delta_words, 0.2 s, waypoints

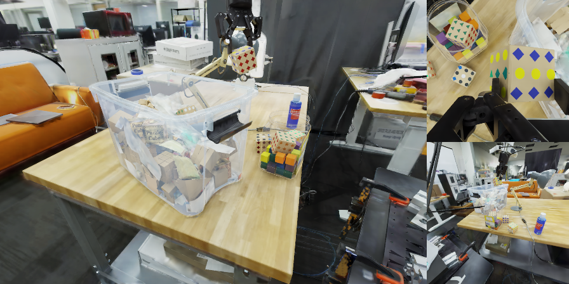R 78 67 663, 3 94 -33, -95 -7 -31, 61. Camera 433, -1 49 87, 100 2 0

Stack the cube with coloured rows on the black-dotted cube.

R right 20 away 20 tipnear 1 tipleft 2 close 39
